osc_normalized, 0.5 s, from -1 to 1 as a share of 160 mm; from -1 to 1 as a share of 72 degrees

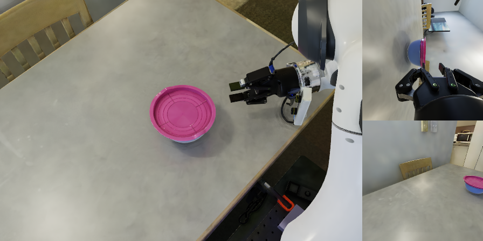R 403 -226 122, 59 80 -10, 6 8 100, 50. Camera 120 270 950, 34 -36 -87, -73 -69 0

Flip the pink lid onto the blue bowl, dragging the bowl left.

[0.069, 0.140, -0.036, -0.004, -0.002, -0.002, -0.13]
